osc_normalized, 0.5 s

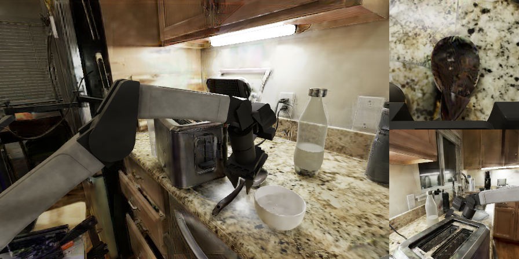R 552 -73 15, 42 14 -89, 21 -98 -5, 36. Camera 171 -364 341, 58 76 -30, 79 -61 -3

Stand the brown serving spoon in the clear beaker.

[-0.003, -0.003, 0.000, -0.001, -0.004, 0.000, 0.08]
